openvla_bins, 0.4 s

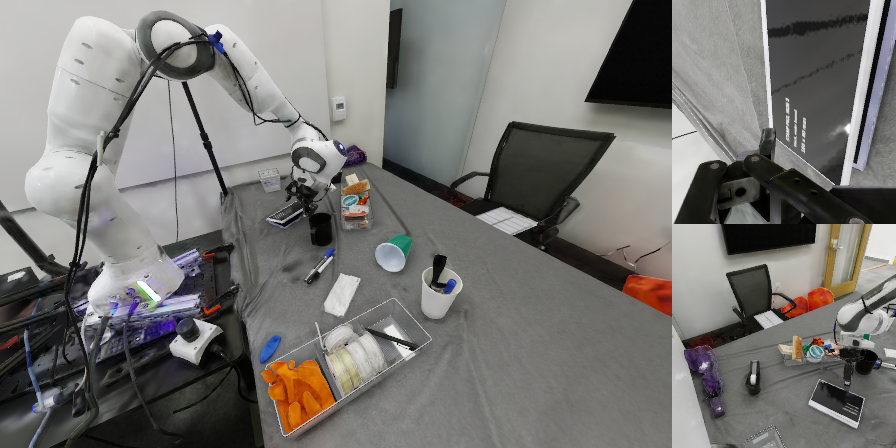R -178 -61 976, -56 54 63, 64 76 -8, 84. Camera 553, -6 -82 -57

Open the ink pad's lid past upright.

129 133 143 128 128 128 134
